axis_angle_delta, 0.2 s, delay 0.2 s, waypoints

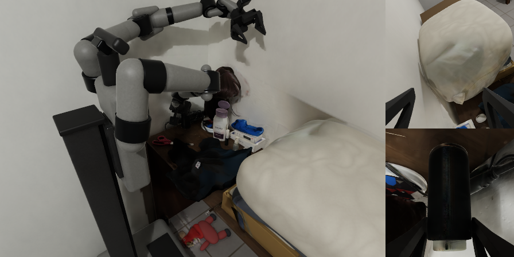R 395 234 126, 53 32 -79, -52 86 0, 46. L 507 -83 565, -9 -87 -48, -90 28 -34, 75. Camera -196 -680 763, 48 67 -56, 82 -58 0

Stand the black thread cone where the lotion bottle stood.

right position: -0.9 -3.0 3.0; rotation: 0.81 0.16 -0.56 0.8; gripper: 3.9
left position: 0.0 0.0 0.0; rotation: 0.49 0.50 -0.71 0.7; gripper: 7.6
